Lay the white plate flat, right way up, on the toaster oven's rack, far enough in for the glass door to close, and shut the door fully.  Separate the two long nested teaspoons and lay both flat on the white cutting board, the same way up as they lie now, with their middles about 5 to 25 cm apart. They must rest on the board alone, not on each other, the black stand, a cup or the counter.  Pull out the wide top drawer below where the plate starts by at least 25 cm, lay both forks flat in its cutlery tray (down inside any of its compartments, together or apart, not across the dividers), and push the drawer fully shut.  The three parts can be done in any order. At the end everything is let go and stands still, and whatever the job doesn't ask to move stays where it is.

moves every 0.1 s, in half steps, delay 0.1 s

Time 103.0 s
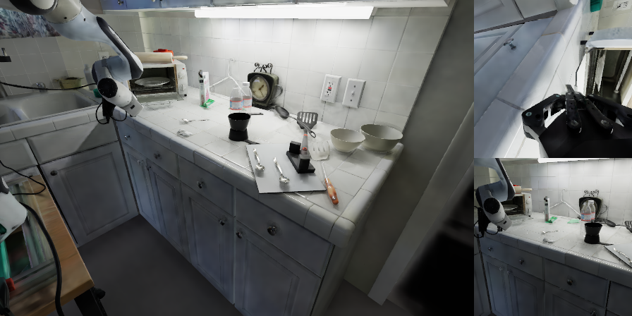C530 R371596544489550586494413549000e364480417

hold
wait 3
R495504512
R491512527
R485514541
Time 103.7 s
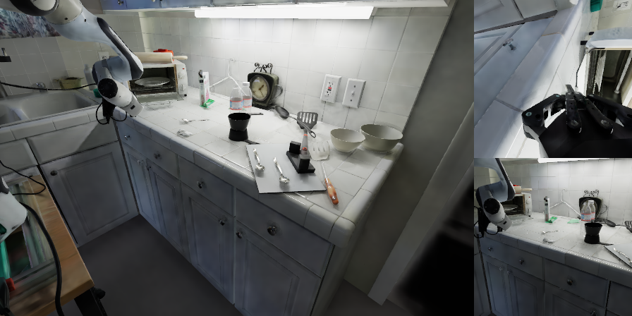C530 R370596545489549586494413549000e364481418

R480514550
R481508552499500498500
R484500553499498498500
R488462544499490498500
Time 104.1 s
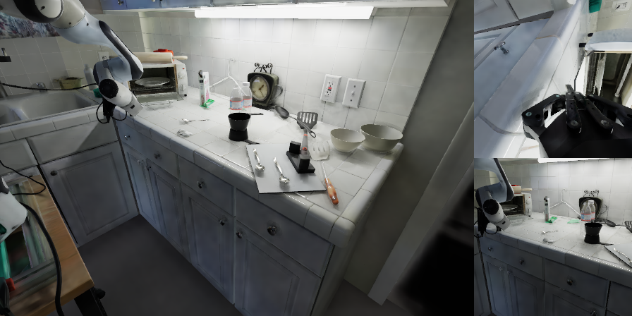C530 R368597550489549586495413549000e364484421

R489422541502480499500
R488392539500474500500
R494376537499474503500
R491372540499474503500
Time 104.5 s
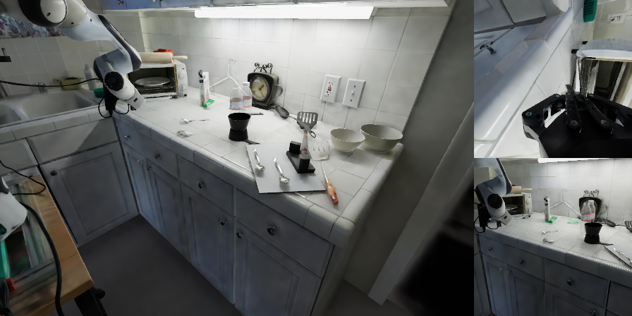C530 R365589557480548585488412547000e365485421

R484376544497474504500e487470478
R476390554496474502500e479482493
R466400562496472502500
R461418570495478503500
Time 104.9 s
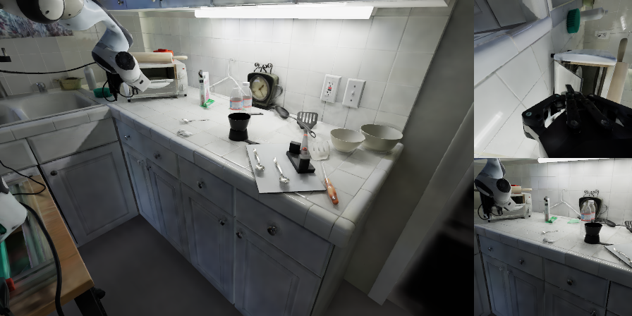C530 R363572565468547582481412543000e366483419

R460434578495484503500
R465456573495492503500
R469476569496496504500
R476492559496498504500
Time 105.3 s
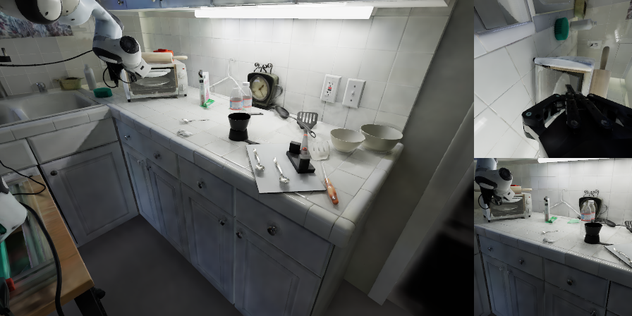C530 R358560575461548579477412542000e362484422

R484500553
R486500549
R486500549
R486498545
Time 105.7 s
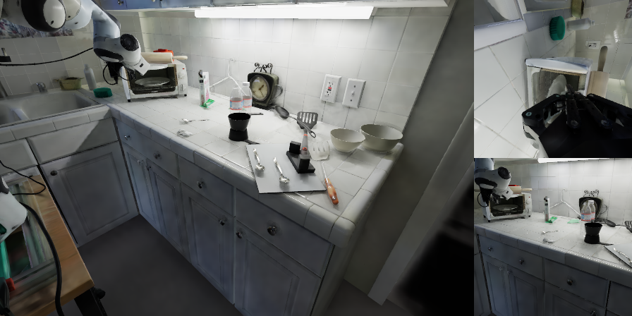C530 R354559583460547579478412542000e360489427

R488498539
R491500527
R497502517
R500504509
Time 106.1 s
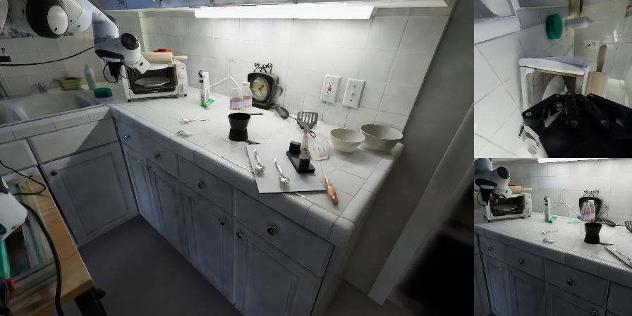C530 R352558587460547579478412542000e358492429

R500504504
R499504503
hold
hold
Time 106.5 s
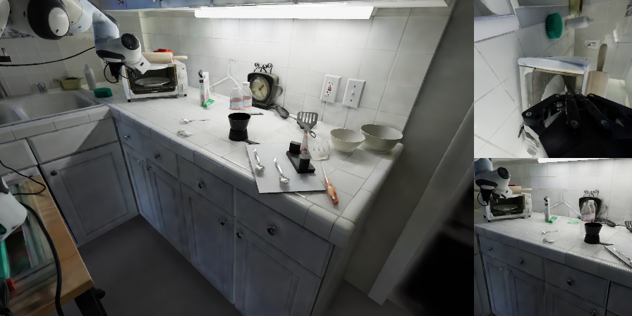C530 R353558587460547579478412542000e358493430

hold
hold
hold
hold
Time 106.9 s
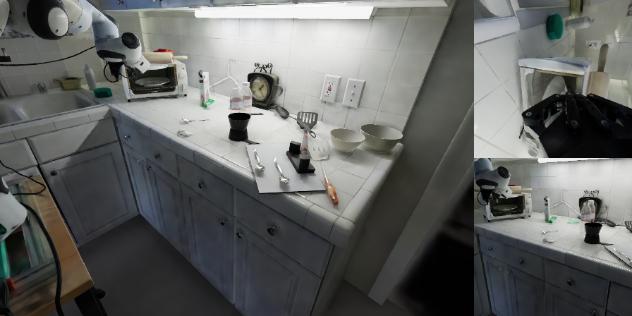C530 R352559588460549578478413543000e358493430

hold
hold
R510494479500500500514
R518488460500500500507
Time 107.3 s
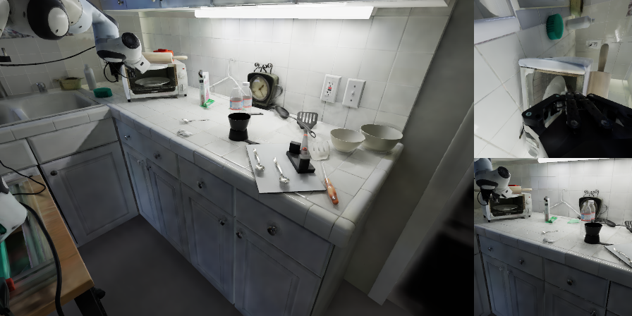C530 R353559588460549578478413544002e358493430

R534480423500500500518
R541470388500500500510
R541464371502498499522
R535462362501496497512
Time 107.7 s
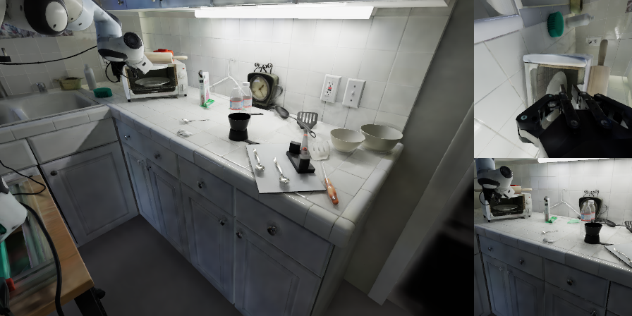C530 R358558583461548578480412544021e360489426

R522468373500496496516
R510478386498496496508
R498486410500496496507
R491492431500496496500
